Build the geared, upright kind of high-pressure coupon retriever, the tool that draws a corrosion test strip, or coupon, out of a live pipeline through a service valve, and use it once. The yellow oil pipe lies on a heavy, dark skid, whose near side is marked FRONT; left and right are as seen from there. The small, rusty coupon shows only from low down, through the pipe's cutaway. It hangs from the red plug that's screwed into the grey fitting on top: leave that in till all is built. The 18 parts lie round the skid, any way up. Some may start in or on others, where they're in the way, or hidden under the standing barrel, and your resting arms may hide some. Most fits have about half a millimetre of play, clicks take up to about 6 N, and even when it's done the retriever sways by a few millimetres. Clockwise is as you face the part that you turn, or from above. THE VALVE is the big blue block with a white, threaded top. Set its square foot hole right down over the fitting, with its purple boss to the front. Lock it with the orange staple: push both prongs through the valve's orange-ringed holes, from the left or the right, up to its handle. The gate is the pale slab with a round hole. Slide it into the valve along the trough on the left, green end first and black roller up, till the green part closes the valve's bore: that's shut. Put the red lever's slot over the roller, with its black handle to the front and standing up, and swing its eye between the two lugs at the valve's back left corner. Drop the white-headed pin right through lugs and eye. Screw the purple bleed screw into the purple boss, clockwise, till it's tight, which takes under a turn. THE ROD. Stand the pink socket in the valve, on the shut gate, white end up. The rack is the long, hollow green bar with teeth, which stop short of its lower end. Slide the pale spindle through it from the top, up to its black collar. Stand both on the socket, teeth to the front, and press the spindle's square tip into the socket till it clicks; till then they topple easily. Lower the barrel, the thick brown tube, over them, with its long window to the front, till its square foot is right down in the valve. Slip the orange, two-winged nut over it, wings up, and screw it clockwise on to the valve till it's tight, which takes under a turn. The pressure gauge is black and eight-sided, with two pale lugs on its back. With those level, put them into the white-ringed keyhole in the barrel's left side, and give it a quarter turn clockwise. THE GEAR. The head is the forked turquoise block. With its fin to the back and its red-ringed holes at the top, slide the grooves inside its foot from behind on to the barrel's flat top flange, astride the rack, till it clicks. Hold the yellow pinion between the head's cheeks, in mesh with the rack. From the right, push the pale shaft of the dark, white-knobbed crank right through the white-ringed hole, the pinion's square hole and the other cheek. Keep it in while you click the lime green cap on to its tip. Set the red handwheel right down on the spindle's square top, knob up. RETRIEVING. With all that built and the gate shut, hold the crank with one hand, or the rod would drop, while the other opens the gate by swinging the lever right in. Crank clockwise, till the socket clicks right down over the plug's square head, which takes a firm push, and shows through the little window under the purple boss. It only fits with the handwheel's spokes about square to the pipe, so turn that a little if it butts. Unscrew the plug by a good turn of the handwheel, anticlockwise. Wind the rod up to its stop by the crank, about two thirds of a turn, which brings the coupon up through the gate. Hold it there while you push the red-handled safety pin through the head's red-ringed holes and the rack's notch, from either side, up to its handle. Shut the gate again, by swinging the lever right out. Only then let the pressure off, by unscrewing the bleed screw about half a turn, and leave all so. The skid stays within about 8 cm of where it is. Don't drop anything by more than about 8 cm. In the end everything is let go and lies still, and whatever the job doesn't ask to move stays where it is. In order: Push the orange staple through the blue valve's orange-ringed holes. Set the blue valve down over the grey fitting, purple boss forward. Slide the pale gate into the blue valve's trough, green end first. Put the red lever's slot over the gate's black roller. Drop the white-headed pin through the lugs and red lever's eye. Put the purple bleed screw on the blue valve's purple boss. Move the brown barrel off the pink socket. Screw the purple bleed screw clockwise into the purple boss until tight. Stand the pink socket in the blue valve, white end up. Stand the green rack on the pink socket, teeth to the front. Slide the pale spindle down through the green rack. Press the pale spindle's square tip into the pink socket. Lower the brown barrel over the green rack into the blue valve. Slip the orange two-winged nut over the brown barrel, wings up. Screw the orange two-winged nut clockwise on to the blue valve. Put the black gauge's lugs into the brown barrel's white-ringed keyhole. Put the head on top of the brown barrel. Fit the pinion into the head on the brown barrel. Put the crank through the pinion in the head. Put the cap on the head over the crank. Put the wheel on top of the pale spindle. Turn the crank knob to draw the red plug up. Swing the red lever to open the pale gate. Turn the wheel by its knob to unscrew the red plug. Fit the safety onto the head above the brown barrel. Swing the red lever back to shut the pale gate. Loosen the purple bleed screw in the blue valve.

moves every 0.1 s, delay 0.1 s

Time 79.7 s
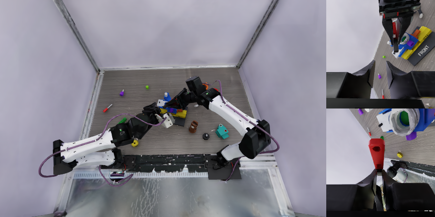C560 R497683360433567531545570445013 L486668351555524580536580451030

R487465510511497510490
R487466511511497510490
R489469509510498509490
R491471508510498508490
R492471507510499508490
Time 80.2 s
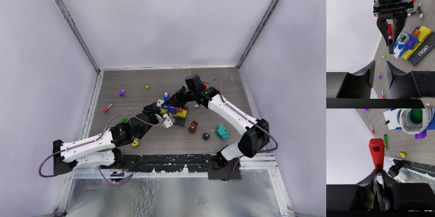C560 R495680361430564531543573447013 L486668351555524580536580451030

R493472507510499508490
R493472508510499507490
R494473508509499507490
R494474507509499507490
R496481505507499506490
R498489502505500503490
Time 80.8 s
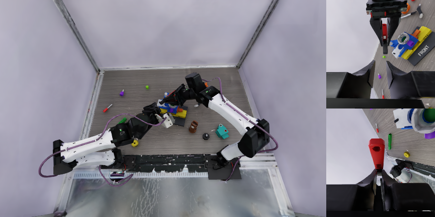C560 R493675362427559534540577451013 L486668351555524580536580451030

R500493500503500502490
R502496499
R502498499
R502499498
R502502499
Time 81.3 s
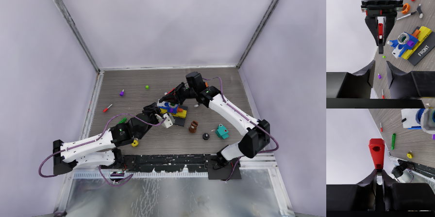C560 R492672363425556536538580454013 L486668351555524580536580451030

R502504499
R501505500
R501505500
R501505500
R501505500
R501505499
R501504499 L502499503501500500500
R501505500 L504499505502500499500
R501504500 L506499507
R501503500 L507498508503499498500
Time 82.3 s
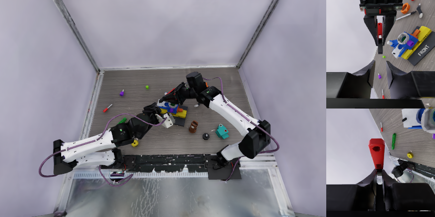C560 R492672363425556536538581454013 L486668352554525580536580451030

R501502500 L507498510503499498500
L507498511503499498500
L506498512502499498500
L507498512502500498500
L507498511502501497500
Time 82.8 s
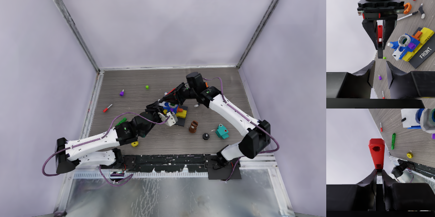C560 R492672363425556536538580454013 L489669354553524581535581453030

L508496510502501497500
L507495509502501497500
L507496509502501497500
L506496510502500497500
L505495511502500497500
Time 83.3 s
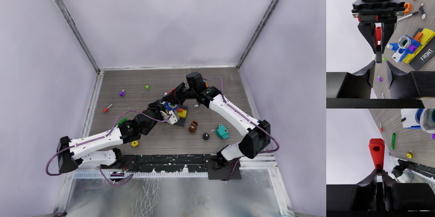C560 R492672363425556536538580454013 L491671357553524581535581453030

L504494508502500497500
L503493506502500497500
L502491503502500497500
L502491503502500497500
L502492503502500497500
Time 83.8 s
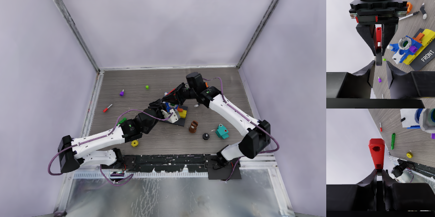C560 R492673363426556536538580454013 L492672359553524581535581453030

L502492503502500497500
L501492503
L501493502
L500495501
hold
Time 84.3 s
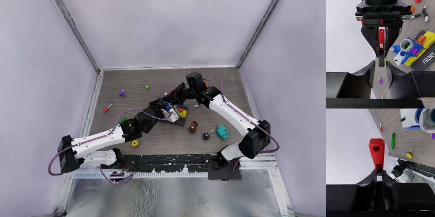C560 R492673363426556536538580454013 L492670360553522582537581454030

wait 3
L500502499
L501503499
L501504498
L502505497
L502505497499500501470
L501505497499500501470
L500504499500500501481
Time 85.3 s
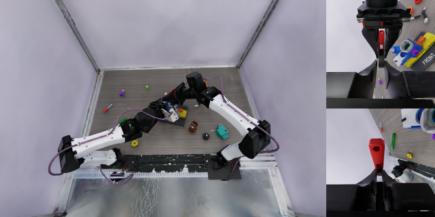C560 R492672363425556536538580454013 L493669360554521581537580454020

R501502499 L500503499500499500487
R500502499 L500503498500500500487
R500502499 L500503498500500500487
R500502499 L499503499
R501502499 L499503500
R501502499 L499503500
L499503500
L499502500
L499502500
hold
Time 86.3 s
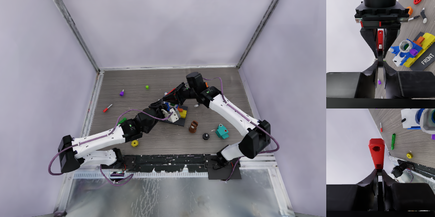C560 R492672363426556536538580455013 L493670359555522581537580453014

hold
hold
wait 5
R499500500499500500514
R499500500499500500513
R499500500499500500512
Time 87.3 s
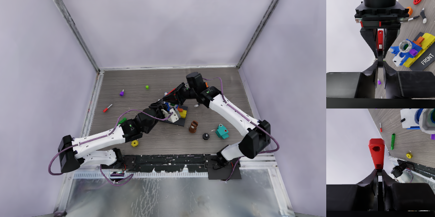C560 R493673363426556536539580454013 L493670359555522581537580453014

R499497502
R498497502
R498497502
R498497502
R515484493502499501500
R532472484502498501500
R539472484514488498500 L496503502494495488490
R542475485527479496500 L490505505489489477490
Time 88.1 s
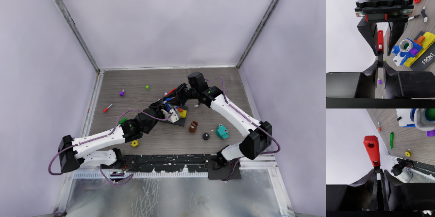C560 R497672361426558535539579452025 L493670359554522581537580454014

R530486495538473494500 L485515507485484467490
R519497502542470493500 L482520510484481460490
R512505508543470493500 L482527512484480458490
R509509512545471494500 L484530513484480456490
R506516518545472494505 L487530514485481458490
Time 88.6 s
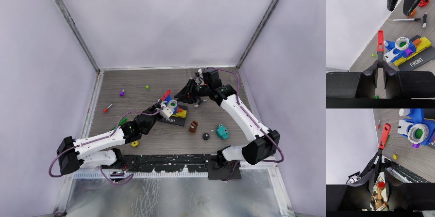C560 R508668360421551535550586488025 L487679361546521586563560451014

R505522521545473494505 L489530515486482460490
R502522525547474494505 L494525515488484465490
R501522526548475494500 L498523514490487470490
R500521528549476495500 L502517513492489475490
R498520529549477495500 L503514513494490478490
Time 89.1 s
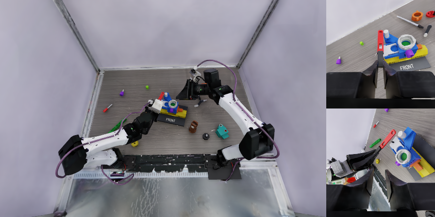C560 R511678367414541532552573545030 L481695365534522591590520461014

R496520531550478495500 L505512514495492482490
R494520532550479496500 L505512514496493485490
R491520531548480496505 L504507511497495489490
R489520531545482496505 L503502507499497492490
R487517527540485497505 L502497504500498494490
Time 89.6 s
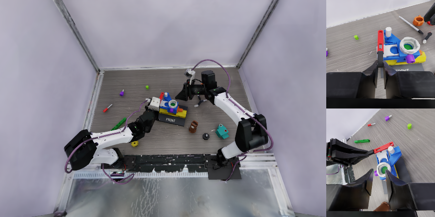C560 R510687376410533528541542581031 L483700369530524592595505468014

R485514523535487498500 L501496504500498495490
R486510518528489499500 L500497504500498496490
R485506514524491499500 L500497504500499497490
R483505509519492500500 L500497504
R482505506516493500500 L501498503
